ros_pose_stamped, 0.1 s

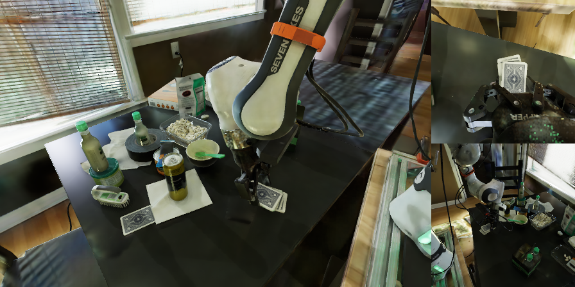R 337 115 66, -33 -4 -94, -8 100 -2, 74. Camera 190 486 526, 50 -63 -60, -80 -60 -4
pose: {position: {x: 0.3366, y: 0.1149, z: 0.0657}, orientation: {x: 0.036, y: -0.985, z: 0.016, w: 0.170}}
gripper: {position: 0.0739}

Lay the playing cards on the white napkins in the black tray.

pose: {position: {x: 0.3422, y: 0.1080, z: 0.1196}, orientation: {x: -0.002, y: -0.985, z: 0.001, w: 0.175}}
gripper: {position: 0.0341}
